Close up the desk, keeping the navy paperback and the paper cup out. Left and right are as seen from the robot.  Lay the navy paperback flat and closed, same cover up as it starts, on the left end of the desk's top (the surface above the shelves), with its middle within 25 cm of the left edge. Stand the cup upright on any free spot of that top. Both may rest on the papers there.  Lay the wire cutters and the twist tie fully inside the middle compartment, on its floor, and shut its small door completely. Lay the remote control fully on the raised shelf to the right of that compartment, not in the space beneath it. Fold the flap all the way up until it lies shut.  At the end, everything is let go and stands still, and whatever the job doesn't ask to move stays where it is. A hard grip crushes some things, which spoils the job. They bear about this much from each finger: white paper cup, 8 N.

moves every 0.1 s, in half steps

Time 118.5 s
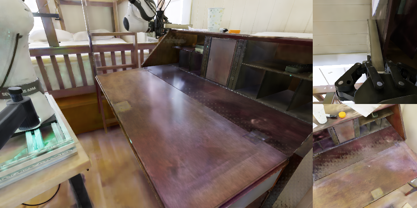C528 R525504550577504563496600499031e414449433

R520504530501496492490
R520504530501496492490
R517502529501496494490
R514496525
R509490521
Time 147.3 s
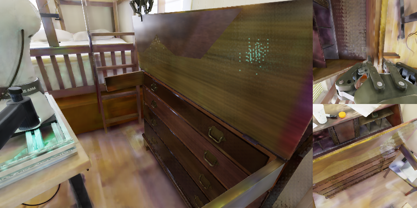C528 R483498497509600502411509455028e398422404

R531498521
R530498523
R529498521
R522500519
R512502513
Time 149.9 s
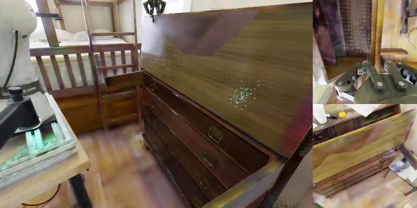C528 R498499506503600507411506456031e408433420

R530546513498498507533
R526546511498498507525
R532548513498498507540
R542550516496498505536
R550548520495498504526
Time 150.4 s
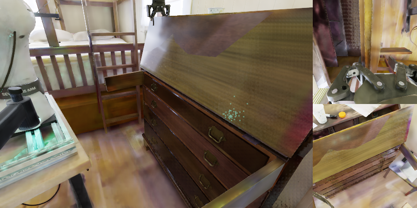C528 R504506510501600510411505455076e413439424

R554544522494498502516
R554540522496498501506
R550534520
R545532516497498500500
R538532514
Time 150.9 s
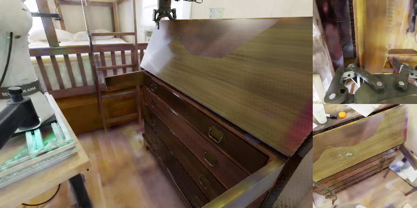C528 R514511515503599511411508455087e421448429

R537532512496500498500
R534530512498500497500
R534530512498500497500
R534528512500500497500
R532524513502500496500
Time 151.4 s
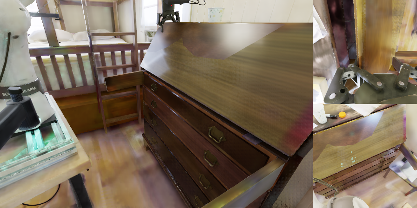C528 R520515518507599511411512455087e425455431

R532522513502500496500
R531518511501500494500
R531514511502500493500
R530510513502500493500
R526508511504500495500
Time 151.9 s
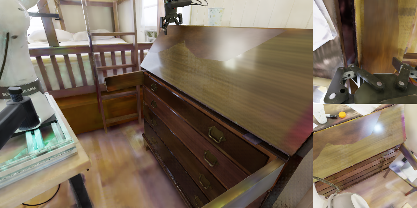C528 R526518521513598514412518456087e427459432

R516506505
R514504505502500499500
R511504504502500499500
R508504504
R508506504500498500500
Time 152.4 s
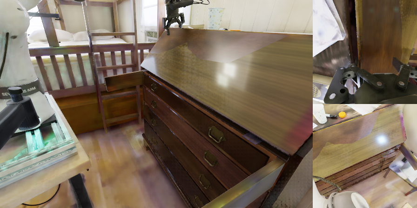C528 R530518522517597516413523456087e428461432

R507508502500498500500
R505510504
R500510500
R502512496e509508498
R505516494
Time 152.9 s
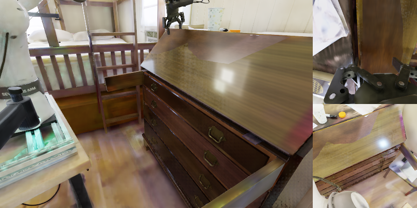C528 R531517524519597518414525456087e429461432

R506518491
R507518490e509508498
R507518490
R507516490
R506514491
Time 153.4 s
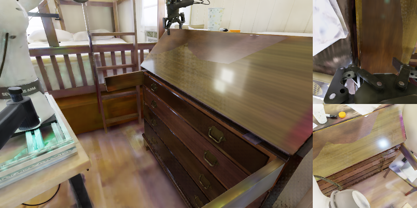C528 R531518523517597518413523456087e430462432

R505512494
R502508496
R500504497
hold
hold
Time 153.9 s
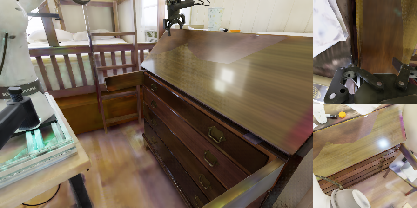C528 R532519523517597517413523455087e430463432

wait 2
R497490500500502497500
R497480500502502496500
R493456498504502489500
R489432496509502483500
R460408480511502482500
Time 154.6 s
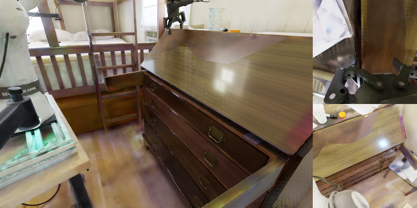C528 R533516524521596517415527455087e429462432

R428396462511502484500
R398390442510502490500
R379392427510502493500
R383410426510504497500
R393432428512504499500
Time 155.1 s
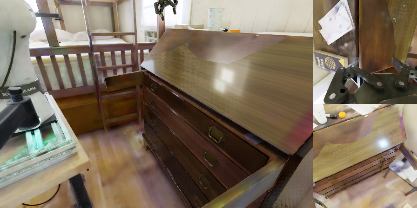C528 R519494520533592520419539456087e410439425

R424466443510502503500
R452492456508502504500
R474506469507504502500
R490508477507504500500
R495504484507504500500
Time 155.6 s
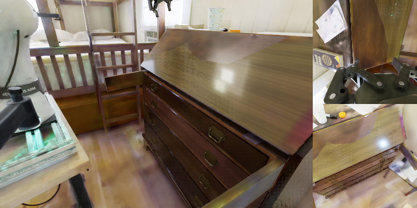C528 R512491515532592522419539456087e404430417

R495498486507504500500
R492496486506504501500
R490498487
R493500490
R496502495
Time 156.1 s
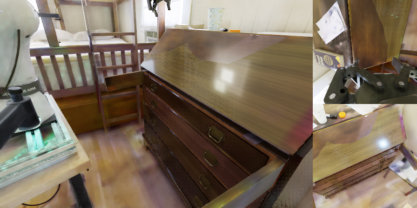C528 R511491513533591524418540458087e403428415

hold
R504502502
R505502504
R505500504
R505500504
R505500504
R505500504
R505500504
R505500504
R505500504
R505500504
R505500504
R505500504
R505500504
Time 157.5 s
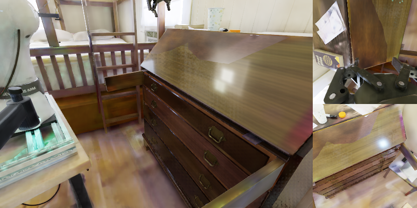C528 R511491513533591524418540458087e403428415

R504500502
hold
hold
hold
hold
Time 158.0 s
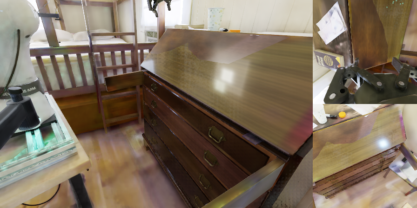C528 R512491514533591524419540458087e403428415

done
